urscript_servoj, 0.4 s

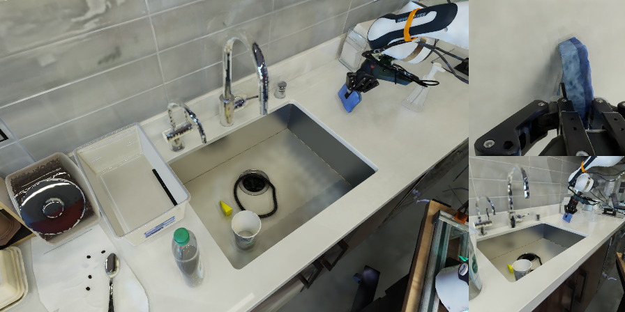R joints -51 30 2 -100 23 131 -13, 490 -471 208, 26 17 -95, 74 59 31, 15. Camera 412 491 931, 32 -54 -78, -86 -51 0
servoj([-0.8867, 0.5272, 0.0363, -1.7375, 0.4014, 2.2907, -0.2303])
rq_move(212)

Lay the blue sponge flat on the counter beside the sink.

servoj([-0.9095, 0.4720, 0.0334, -1.7277, 0.3863, 2.2145, -0.2214])
rq_move(255)
